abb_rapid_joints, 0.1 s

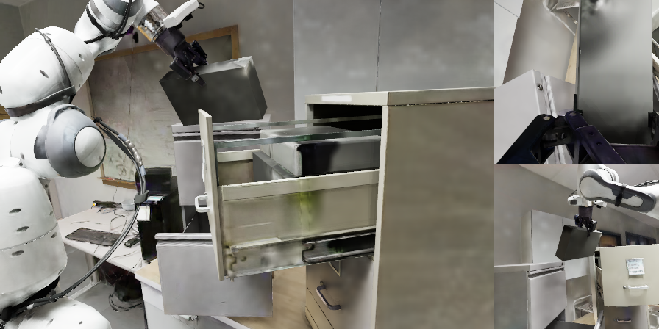R joints 7 -3 14 -58 -35 81 -85, 522 29 834, 53 -41 -75, -85 -16 -51, 56. Camera -166 -561 772, 81 54 -23, 55 -84 -5
MoveAbsJ [7.4,-3.1,13.6,-57.8,-35.0,81.2,-85.3], vmax, fine, tool0;
g_MoveTo 55.9;

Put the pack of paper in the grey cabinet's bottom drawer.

MoveAbsJ [7.1,-3.1,12.6,-61.9,-29.7,84.4,-87.5], vmax, fine, tool0;
g_MoveTo 16.7;
